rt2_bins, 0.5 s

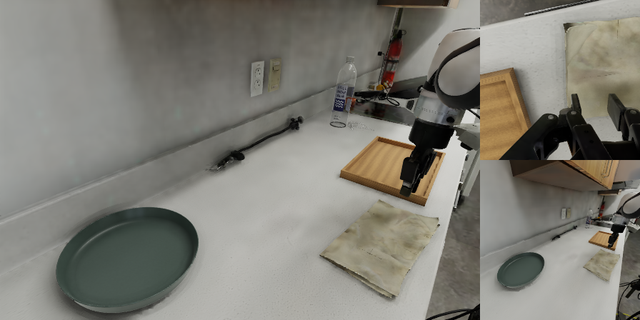R 435 -161 78, 2 9 -100, 17 98 9, 34. Camera 383 552 440, 55 -70 -45, -78 -63 3

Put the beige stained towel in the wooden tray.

0 128 126 128 128 127 133 156
